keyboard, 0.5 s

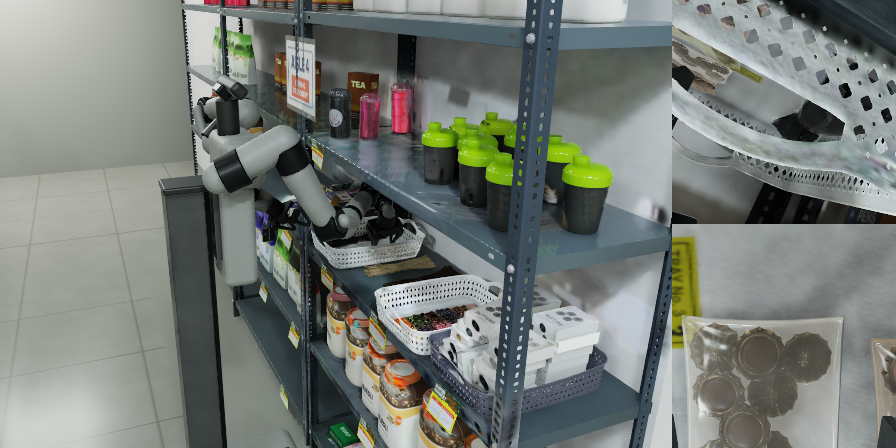R 155 776 1933, -6 94 34, 92 -8 38, 62. L -114 699 1897, 73 63 26, -59 41 70, 89. Camera 815, 0 34 94, 100 0 0

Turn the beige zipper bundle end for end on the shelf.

R> x1
